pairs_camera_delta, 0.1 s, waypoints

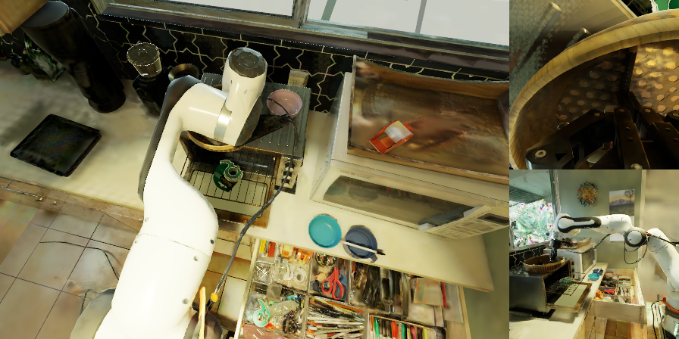R -66 -140 757, -15 16 97, -89 41 -21, 7. Camera 882, 0 -46 -89

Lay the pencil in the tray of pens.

position x=+1 y=+5 z=+3 rotation rx=-0.6 ry=-0.3 rz=+0.2 grip=-7
